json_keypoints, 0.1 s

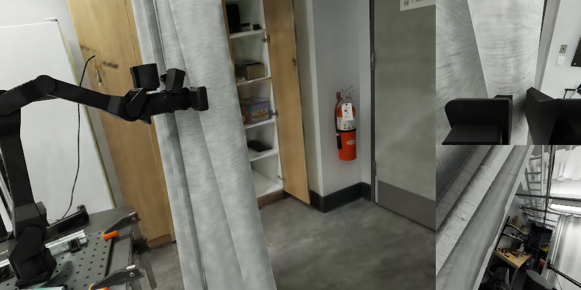R 482 237 303, 90 43 -8, 43 -90 1, 6. Camera 345 -638 425, 16 94 -30, 96 -21 -17
{"arm": {"points": [374.2, 185.7, 312.0, 476.5, 249.1, 302.6, 487.7, 225.8, 302.9]}}

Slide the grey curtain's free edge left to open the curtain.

{"arm": {"points": [374.3, 186.1, 311.4, 477.3, 247.8, 302.0, 486.1, 229.9, 302.2]}}
